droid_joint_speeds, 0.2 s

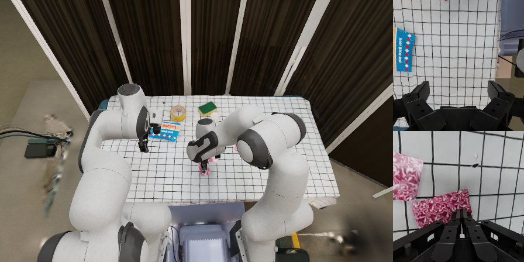R joints 15 20 17 -141 5 144 70, 325 -10 23, -31 -1 -95, -95 -4 31, 1. L joints 0 -41 0 -153 -1 112 44, 328 249 318, -1 -2 -100, -100 -2 1, 85. Camera -184 48 1202, 54 -1 -84, 0 -100 2

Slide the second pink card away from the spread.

[-0.16, -0.16, -0.03, -0.27, 0.02, 0.09, -0.21, 1.00, 0.00, 0.00, 0.00, 0.00, 0.00, 0.00, 0.00, 0.00]
